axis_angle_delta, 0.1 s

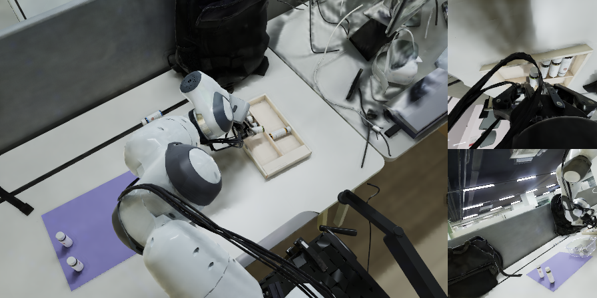R 550 -385 60, -20 -49 -85, 93 -38 0, 21. Camera 37 102 1117, 41 -30 -86, -59 -81 0

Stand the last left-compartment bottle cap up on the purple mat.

position: 0.1 0.4 0.3; rotation: 0.84 -0.52 0.15 0.8; gripper: 0.0
